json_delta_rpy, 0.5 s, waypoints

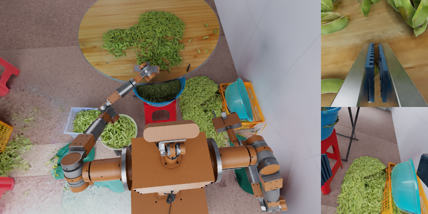R 386 -398 -53, 93 -1 -36, 9 -96 28, 88. L 708 59 17, 52 -8 -85, -16 -99 0, 4. Camera -146 36 1105, 46 -3 -89, -9 -100 -2

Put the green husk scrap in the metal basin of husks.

{"right": {"position": {"x": -1.0, "y": -2.0, "z": -2.0}, "rotation": {"roll": 0.0, "pitch": 0.1, "yaw": 0.0}}, "left": {"position": {"x": 0.7, "y": -1.3, "z": 19.4}, "rotation": {"roll": -0.1, "pitch": -0.9, "yaw": 0.0}, "grip": 0.00}}
